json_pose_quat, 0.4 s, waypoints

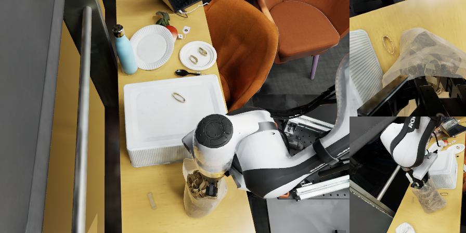R 549 152 207, -12 2 -99, 10 99 0, 27. Camera 656 355 1009, 2 -45 -89, -100 -4 0
{"arm": {"position": [0.549, 0.152, 0.207], "rotation": [0.060, -0.052, -0.997, -0.004], "gripper": 0.027}}

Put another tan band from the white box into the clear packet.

{"arm": {"position": [0.558, 0.154, 0.215], "rotation": [0.064, -0.052, -0.997, -0.003], "gripper": 0.042}}
